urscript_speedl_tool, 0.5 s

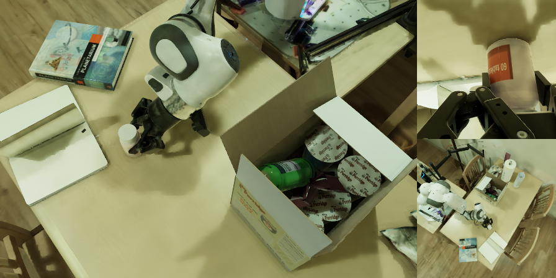R -191 790 393, -69 70 -21, 29 0 -96, 51. Camera 833, 0 89 45, 100 0 0

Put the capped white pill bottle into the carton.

speedl(in_tool([0.001, 0.000, 0.001, 0.00, 0.00, 0.01]), a=5)
rq_move(225)
